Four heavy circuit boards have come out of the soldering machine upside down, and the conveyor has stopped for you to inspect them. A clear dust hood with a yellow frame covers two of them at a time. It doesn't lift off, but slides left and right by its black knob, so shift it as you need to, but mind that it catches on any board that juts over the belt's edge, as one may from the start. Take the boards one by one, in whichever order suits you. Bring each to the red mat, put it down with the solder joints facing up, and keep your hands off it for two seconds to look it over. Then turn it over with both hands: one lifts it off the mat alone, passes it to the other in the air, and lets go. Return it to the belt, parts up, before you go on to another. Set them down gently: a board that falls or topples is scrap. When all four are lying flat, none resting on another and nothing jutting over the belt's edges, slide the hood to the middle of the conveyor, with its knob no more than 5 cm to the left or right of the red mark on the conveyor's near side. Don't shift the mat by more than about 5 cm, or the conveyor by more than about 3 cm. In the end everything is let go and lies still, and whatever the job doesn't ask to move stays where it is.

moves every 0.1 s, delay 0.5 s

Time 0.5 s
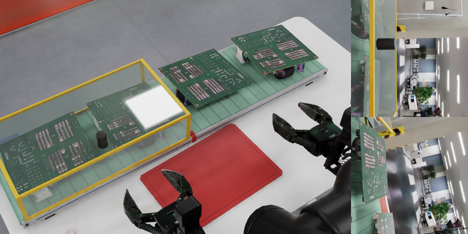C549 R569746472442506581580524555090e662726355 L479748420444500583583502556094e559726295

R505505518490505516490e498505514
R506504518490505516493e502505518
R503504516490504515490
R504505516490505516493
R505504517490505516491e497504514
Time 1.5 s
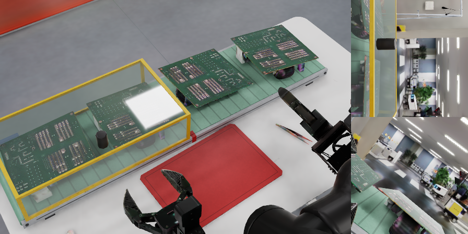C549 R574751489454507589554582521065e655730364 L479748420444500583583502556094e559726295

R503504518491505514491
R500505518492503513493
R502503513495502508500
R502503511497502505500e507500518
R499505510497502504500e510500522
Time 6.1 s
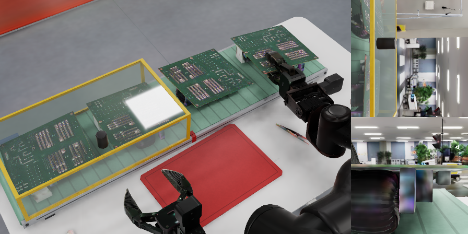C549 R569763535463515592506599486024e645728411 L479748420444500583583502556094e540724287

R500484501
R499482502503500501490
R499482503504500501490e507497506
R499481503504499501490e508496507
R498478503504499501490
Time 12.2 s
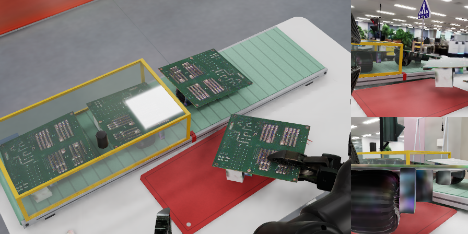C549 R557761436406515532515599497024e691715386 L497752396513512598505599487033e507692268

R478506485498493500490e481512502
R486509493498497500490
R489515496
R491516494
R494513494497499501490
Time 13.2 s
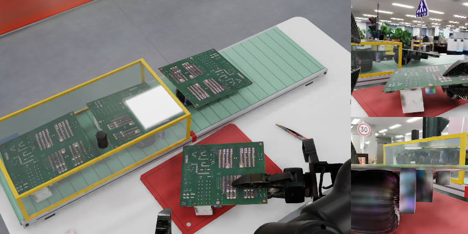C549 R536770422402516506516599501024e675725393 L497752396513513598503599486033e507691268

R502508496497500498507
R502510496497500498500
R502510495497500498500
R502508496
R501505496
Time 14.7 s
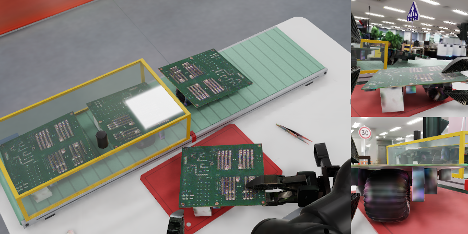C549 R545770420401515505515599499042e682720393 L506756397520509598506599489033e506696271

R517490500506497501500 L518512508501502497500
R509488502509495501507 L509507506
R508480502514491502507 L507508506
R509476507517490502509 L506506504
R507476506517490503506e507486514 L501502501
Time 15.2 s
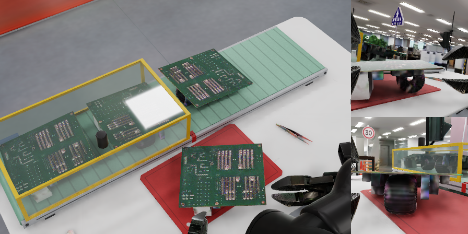C549 R560766417401514504514599504042e693711393 L520764401530503595511599493033e507704277

R506478505516490503507e505488512
R505481505514492502505
R504484504511494502500
R503486503509495502505
R503489503507496501500
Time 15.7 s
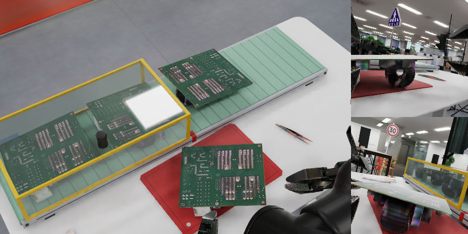C549 R566758418401512493509596528050e699703400 L525767403532501595514599494033e510710280

R502490503506496501500
R501491502506496501500
R501492502505497501500
R502492501505497501500
R502492501505497501500
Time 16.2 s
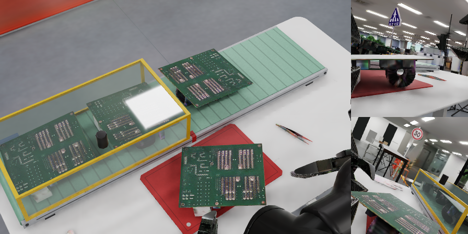C549 R569751420402511483502588548056e701698404 L525768403532502595514599494033e510710280

R501494501503498501500
R500497501
R499498501
hold
hold
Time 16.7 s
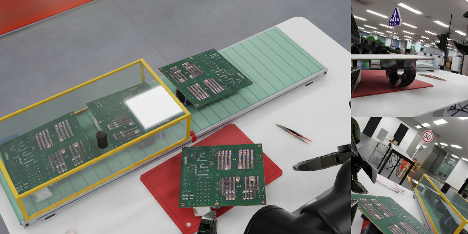C549 R570747421403512479498583556058e702695407 L525768403532502595513599494033e510709280

hold
hold
hold
hold
hold
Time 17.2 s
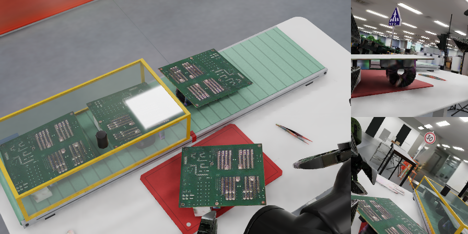C549 R570746421403512478497582557058e702694408 L525768403532502595513599494033e510710280

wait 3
R500498505502499500500 L502501504
R500496509504498501500 L503501509
R501493521508496501508 L507501518
R501492529511494501508 L510501525
R500489536513494502511 L511499530
R500488536512494502508 L510499531
R500488535512494502510 L510499531
R500488535512494502507 L510500530
R500489535512494501510 L509500526
R499488535513494501507 L507500523
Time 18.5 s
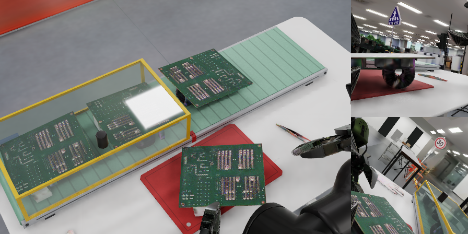C549 R570743429405513471490574566065e699694413 L528768411532502595514599493033e512714284

R499487535513494502510 L505500516
R499488535512493502507 L503500510
R499489534511494502510 L502501504
R498488534511494502507
R499490525509496502507
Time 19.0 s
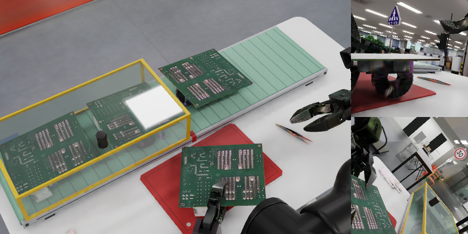C549 R571737445409518463479558579078e693695421 L532768425532502595514599494033e515721293

R498492518506498502500
R500498508 L501501500500499500468
R499500503 L501500500500499500468
L501500500500500500478
L500498501
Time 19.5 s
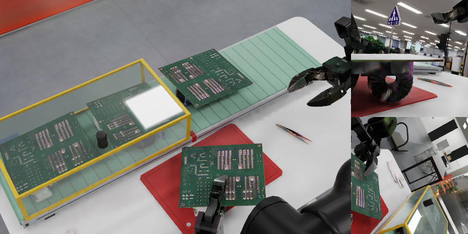C549 R571731461414523455467539586090e685697429 L533768429532502595514599494033e515723295

hold
hold
hold
L500497500
L500494501
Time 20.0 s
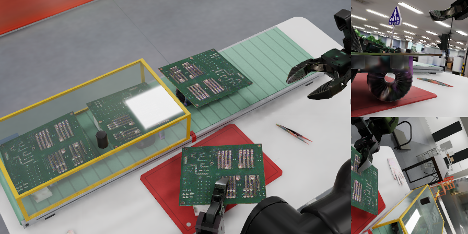C549 R571730464414524455465536586093e683697431 L533768429531502595514599494002e516723295

L502484502
L504475502501499500499
L511464505504497501499
L516455508506495502499
L516459508505496501499
L517461507505496501499
L518459508505495502499
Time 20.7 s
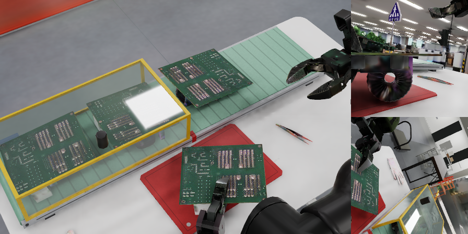C549 R571730464414524455465536586093e683697431 L534768429531505595512599491002e517722294

L521455508506495501499
L520459507506496501499
L515466506505496501499
L512470505505497500499
L511472504504498499499
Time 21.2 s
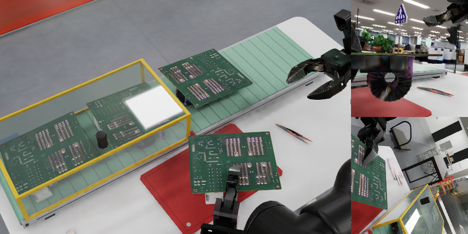C549 R571730464414524455465536586093e683697431 L540756431523506597505600492002e524721288

L508475504504498500499
L506477504505498500499
L505478503504499499499
L505479503504499499499
L505479503504499500499
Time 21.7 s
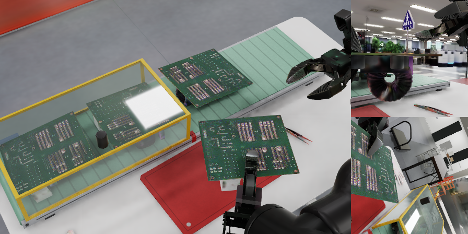C549 R571730464414524455465536586093e683697431 L548744433516504599501600495002e533722285

L505479503504499499499
L505480503504499499499
L503482503504499499499
L501485502504499499499
L500486502504500499499
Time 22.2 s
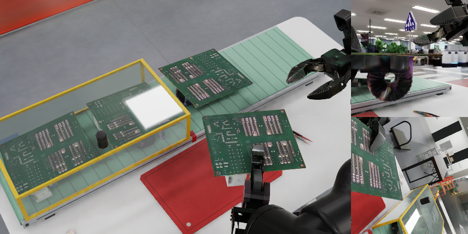C549 R571730464414524455465536586093e683697431 L551741434514504599499600496002e536722285

L500485502504500499499
L501485502504500499499
L500485502504500499499
L500489502
L500493501
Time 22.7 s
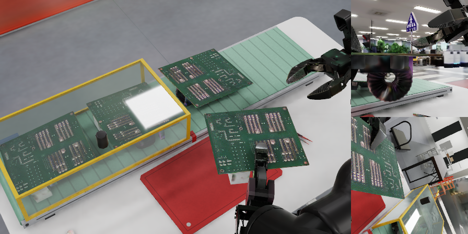C549 R571730464414524455465536586093e683697431 L552739434513504599499600497002e538722285

L500496500
L500497500
hold
hold
hold
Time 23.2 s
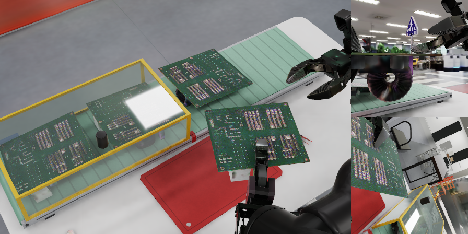C549 R571730464414524455465536586093e683697431 L552736435513501599499600499002e538722285

L500500500499500493499
L500500500498500487499
L500502500497500480499
L500503499496500474499
L501504499495500467499
L502506499494501461499
L503505499494502457499e503500500
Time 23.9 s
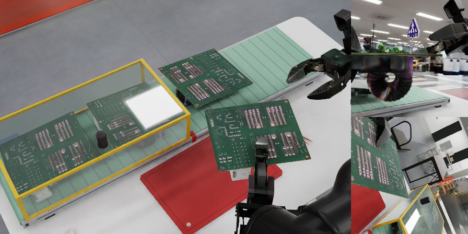C549 R571730464414524455465536586093e683697431 L552735435513500599507600499002e539722285

L503504499493502454499e503500500
L505504499493502453499
L506501499494501453499
L505499499495501453499e508499499
L504498499495501452499e500499498
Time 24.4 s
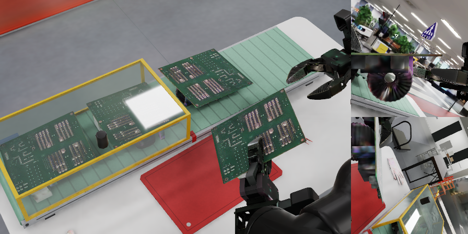C549 R571730464414524455465536586093e683697431 L551734435511499599564577493002e543723285

L507495499496503453499
L507492500497502453499
L503493499497501453499e506499500
L502493499497501453499e497500500
L502494500497501457499
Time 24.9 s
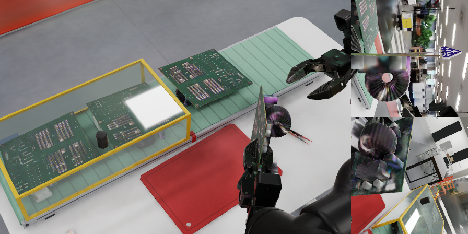C549 R571730464414524455465536586093e683697431 L550737435510502599599495490002e548722285

L501493500498501459499
L499492500499500465499e493501500
L499495500499500471499e485501498
L503498500499501478499
L504496500500501483499
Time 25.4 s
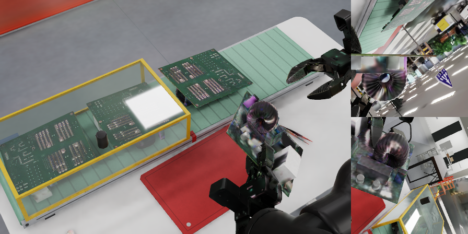C549 R571730464414524455465536586093e683697431 L552737435512503599557418496002e551722285

L501499498502503491499e476501498
L499502495503505498499e463500496
R496501495502498499500 L499510491503512501499
R492503490505496498500 L498513488503516499499
R483503480509492496500 L490518487502517501499
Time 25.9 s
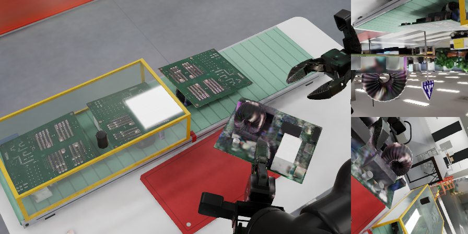C549 R571730464414524455465536586093e683697431 L551736435513503599505400502002e549722285

R478505474512489495500 L488518487503517500499
R484501481508491498500 L491510493503511500499
R484502481508492497500 L490509494502509499499
R482506478511491495500 L493508491503512498499
R483501479508491498500 L492508492502510499499
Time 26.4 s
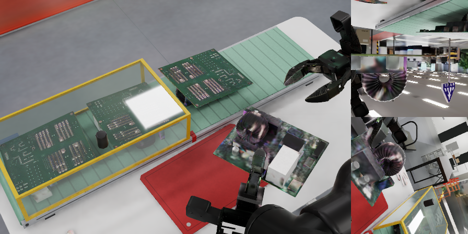C549 R569732462416529453463532587093e682697432 L552743430531503595500400503002e532722286

R487501484507493498500 L493503497502505498499
R488503485507494497500 L496497498503503497499
R488501485506494498500 L496496498503502497499
R491501489505495498500 L495496499502501498499
R493501491504496499500 L496496499502501498499
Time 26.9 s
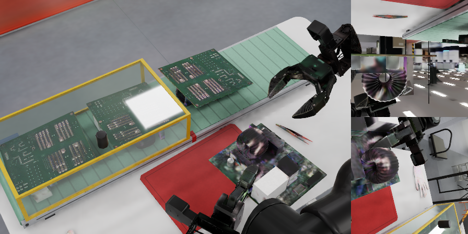C549 R560735452427544447451520585093e676697436 L549751425553503585502400503002e515720292

R495500493502497499500 L496496499502501497499
R496500494502497499500 L496494500502500497499
R496500494503497499500 L496493501503499498499
R496500493503497499500 L497493500503499498499
R496501493502497499500 L497492500503500497499
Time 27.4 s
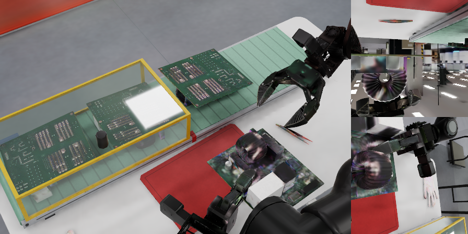C549 R554736446434552446444513582093e671698438 L549753424558503582503400502002e511720294

R496500494 L497495500
R498500496 L498498501
hold
hold
hold
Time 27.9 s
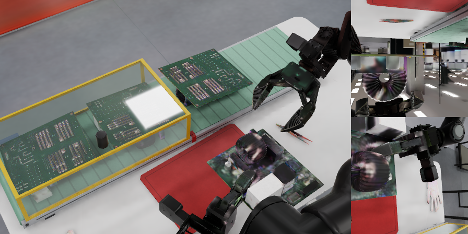C549 R552737443438556446440511580093e669698440 L548753424558502581502400501002e510720295

hold
hold
R497502495501501500500
R495506491
R491511484500501500500
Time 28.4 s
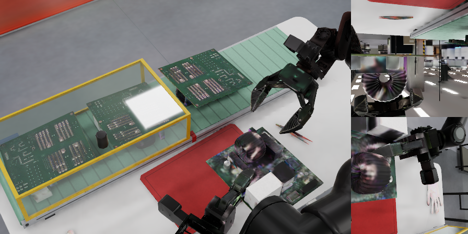C549 R551737442438556445440511579093e668698440 L548752424558500581500400500002e510720295

R488514482499502499500
R491510486
R492509490
R492509492
R493509492
R494508495
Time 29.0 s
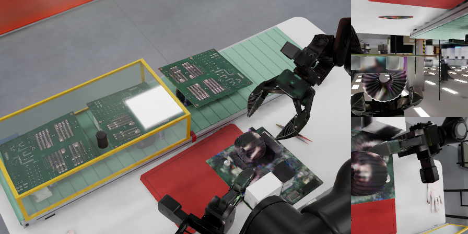C549 R548740438437557447441510581093e667700439 L548752424558500581500400500002e510720295

R495507496
R496506496
R496506496
R496506496
R497506496
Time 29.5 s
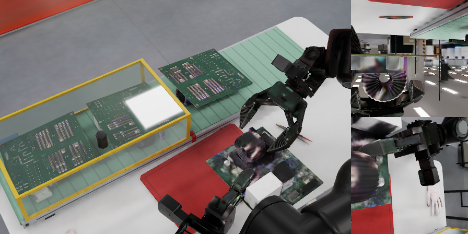C549 R544744433437557447441510580093e664703438 L548752424558500581500400500002e510720295

R498505498
R499503500500501500460
R500502501500501500460
R501501500500500500460
R501500500500500500460
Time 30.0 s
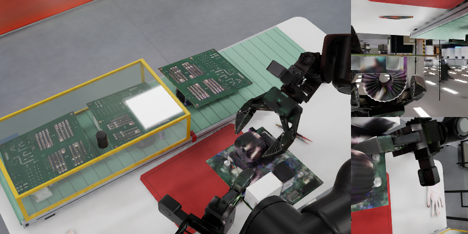C549 R541746431437557447441510580093e662704438 L548752424558500581500400500002e510720295

R501501501500500500460
R501501501500500500460
R501500501500500500460
R500500501
R500500501
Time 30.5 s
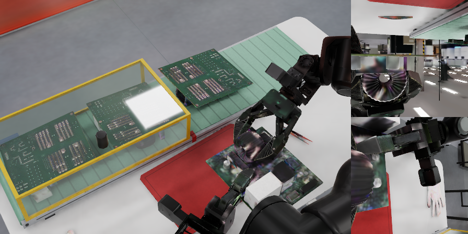C549 R541747430437557447442510581070e661705437 L548752424558500581500400500002e510720295

R501500500
R501500500
R500500501 L500499499500500500526
L500499500500500500526
L499501500499499501520
R499498500 L498506499498499501507
R498497498 L499506499
R498497498 L499506499
R498497498 L499506499
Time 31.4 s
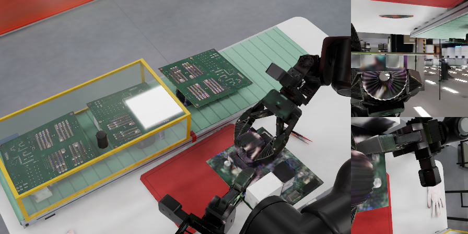C549 R541747430437557447442511581070e662705437 L548751424558499581499400499014e510720295

R498497498 L499506499
R499497498 L499506498
R499497498 L499507498
R499498499 L495505492
L492502487
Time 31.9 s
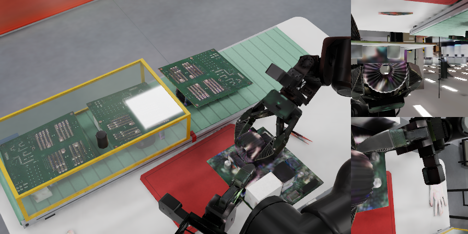C549 R541748431437558448442511581070e662705437 L548750424558499581499400499027e510720295

L485502479
L482499472
L483501474
L484500474500500501500
L482500472501500502500
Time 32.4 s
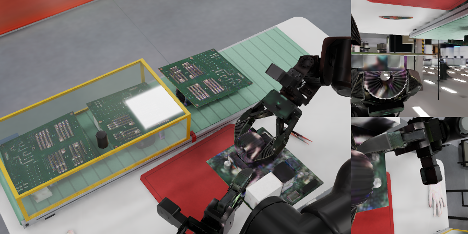C549 R541748431437557447442511581070e662705437 L546753422558500582500400500027e509719294

L483501476
R503497502500501500490 L485501483501498507506
R505496504500502500490 L485500486503497512506
R512493510500504500490 L488497490505496514506
R518490513500506499490 L489498495506495516500
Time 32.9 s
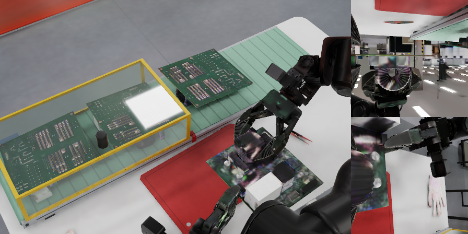C549 R541748431437557447442511581070e662705437 L538753409557500582500400499027e505711286

R522488520500509499490 L492496498506495517500
R523487523500510500490 L492496498506495517500
R516493516501506499490 L496497499503497509500
R513497519501507499490 L496498498503497508505
R515498526500511500490 L493498499504496512505
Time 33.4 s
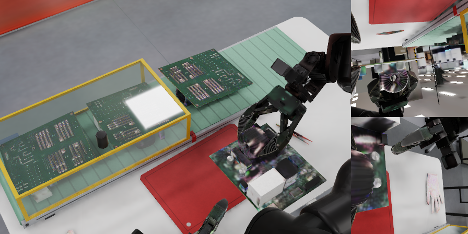C549 R544744433435557449445510583070e665703437 L529753402552506585520402495033e505704278

R516499529500512499490 L495497499504497510500
R515500528500511499490 L495497499504497510500
R514501530500512500490 L494498499504496511500
R515502536500514499490 L495498499504496511500
R516502536500514499490 L494498499504497511505
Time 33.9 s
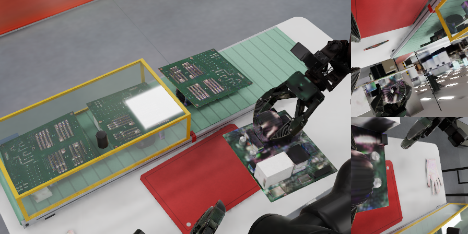C549 R552739443428556460458510590070e675699435 L525753401544511589544411489037e510701272

R516502536500514499490 L493498499504496511505
R517503537500514499490e508502492 L493498499504496511500e517502495
R516502537500514499490e506503493 L495498499504496511500
R516502537500514500490 L493496500504496511500
R516502536500513500490 L494497499504496511500
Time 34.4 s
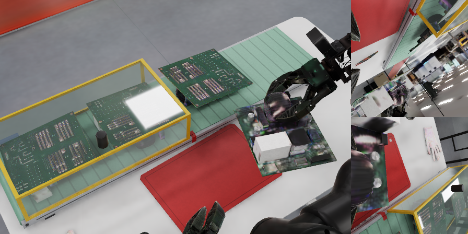C549 R559738459421557477479510597070e682695432 L522752401536512593562423486039e516700268

R517502537500514499490 L494498499504497512500
R517501537500514499490 L494499499503496511500
R516500536501514499490 L493500499503496511500
R516501536501514499490 L494500498503497511506
R516501536500514500490 L493501498503497511506
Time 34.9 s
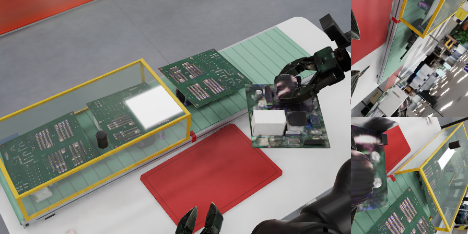C549 R566738476418556496503511599070e686695430 L518751400526512596578439486043e524701266

R516501537500514500490 L493500498503497511505
R516500537500514500490 L491500498502498511500
R516499537500514500490 L490499498502499512500
R516497537501513500490 L488499498501499513500
R516496538501513500490 L488499498501499513500
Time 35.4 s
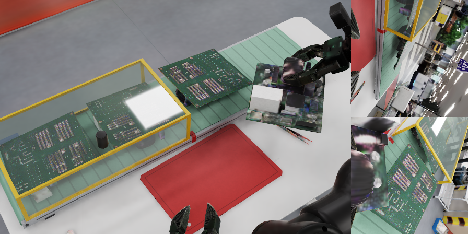C549 R573738494420557517527510596070e686696428 L514750400518511598590459488046e529702265

R516497538501514500490 L488498498501500513500
R516496538501514500490 L487499498500500512500
R516496537501514500490 L487498498500500513500
R516496538501514500490 L488498498500500513500
R516496538501514500490 L488499498500500513500
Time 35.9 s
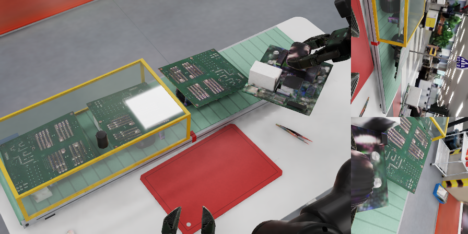C549 R580739511426557535549511586070e683699429 L510750399514511598597481488050e532703266

R515498538501514500490 L487498497500501514500
R514500538501513500490 L486498497500501514500
R513501533501511499490 L487498498500500512500
R507509530501509499490 L487498498501500513500
R501518529501507500490e476506507 L486498498501500516500
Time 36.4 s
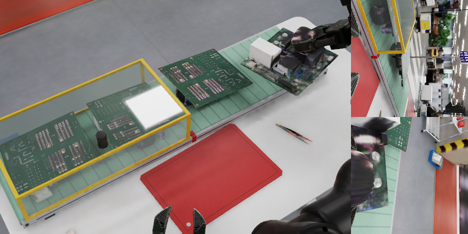C549 R587739529437558552569511572070e677702431 L505749398511513598599504488050e531703266

R500518521500505500490 L487499498500500512500
R497520515 L489498498500500510500
R493522516 L488498498500500512500
R492528515 L487497498501500513500
R492530512 L487497498501500513500
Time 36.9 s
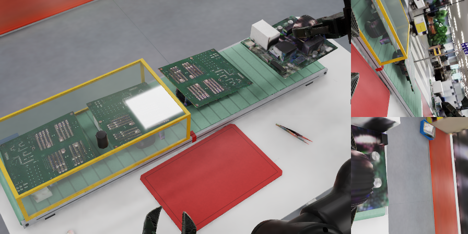C549 R592743545448557564582510557070e668705434 L499749396509515598595529486050e530703266

R495524512 L489498498500500511500
R497519511 L490498498500500509500
R498513509 L492498499500500507500
R499510507 L494499500500500505500
R500508506 L496499500501500503500
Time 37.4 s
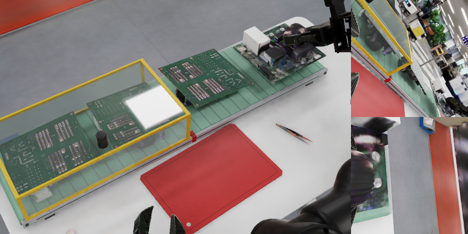C549 R588757552450558565583511554070e659707436 L494748395506517598586550486050e529704266

R501506505 L497499500501500502500
R501504505 L497500500500500502500
R500503505 L497499500500500503500
R500502505 L497499500
R501503504 L498499500
